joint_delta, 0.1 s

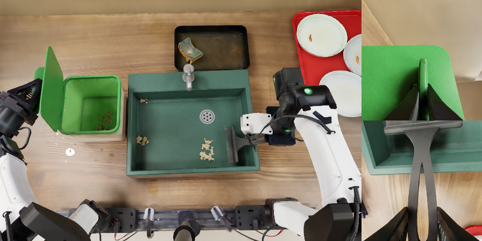R joints 2 81 64 -75 1 -86, 222 -245 149, -3 -2 -100, 100 -4 -3, 31. L joints 46 75 45 6 72 -56, 329 360 285, 88 -46 -11, 2 -20 98, 9. Camera 30 4 900, 31 1 -95, -2 -100 -1

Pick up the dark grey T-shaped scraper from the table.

R500500500500500500469 L500500500500500500491
